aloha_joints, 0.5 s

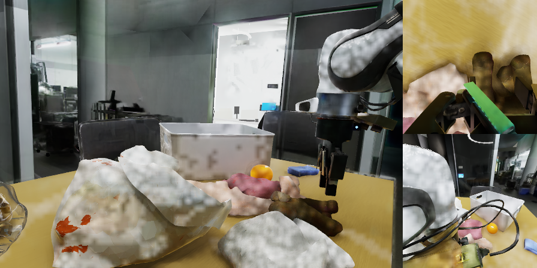R joints -5 -37 -25 -161 -20 126 -48, 290 -166 90, -2 1 -100, -55 84 2, 52. Camera 84 489 294, 68 -72 -15, -72 -69 5
[-0.090, -0.641, -0.445, -2.809, -0.342, 2.200, -0.845, 0.59]

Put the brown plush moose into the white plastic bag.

[-0.093, -0.648, -0.461, -2.817, -0.353, 2.224, -0.872, 0.60]
